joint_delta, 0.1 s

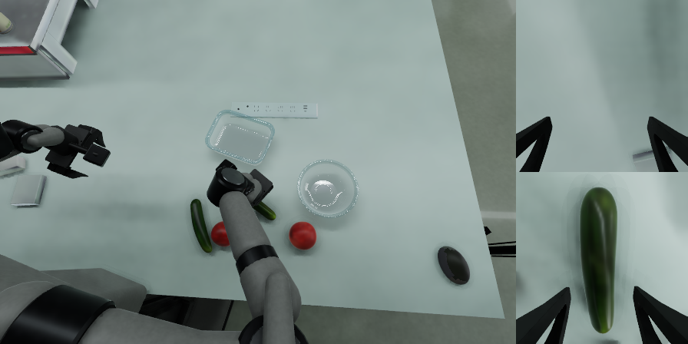R joints -48 74 -65 -125 13 58 -45, 387 -270 47, -1 0 -100, 92 -39 -1, 57. L joints -71 74 -81 -142 4 56 -58, 336 173 140, -1 0 -100, -100 2 1, 89. Torso joints 560. Base. Camera 247 -376 758, 29 16 -94, 32 -95 -6

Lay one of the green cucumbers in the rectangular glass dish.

R521488500515495493515499 B500500500
